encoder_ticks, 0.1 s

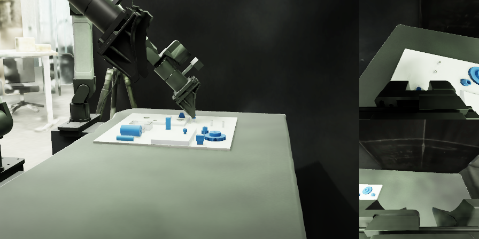R joints 1 71 70 -40 0 -1, 337 -243 236, 75 2 -66, 3 -100 1, 73. L joints 15 91 41 4 0 1, 354 342 34, 68 18 -71, 24 -97 -1, 11. Camera 558 -1025 333, -17 96 -22, 98 18 0
2058,2860,2850,1591,2048,2038,73,2215,3078,2510,2097,2050,2056,11

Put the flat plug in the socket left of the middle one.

2058,2860,2850,1591,2048,2038,73,2213,3090,2509,2093,2046,2049,0
